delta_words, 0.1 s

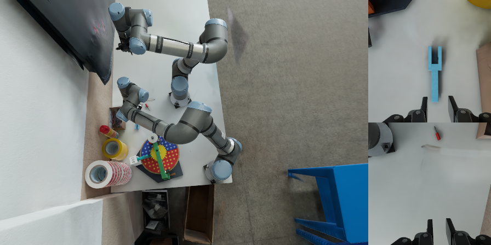R -307 1039 727, 0 100 -1, -97 0 -24, 20. L -352 1335 435, 0 95 -30, -100 -1 -5, 29. Camera 1429, 0 96 26, 100 0 0

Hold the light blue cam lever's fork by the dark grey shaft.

R right 0 tipaway 0 open 1 L down 3 away 4 cw 1
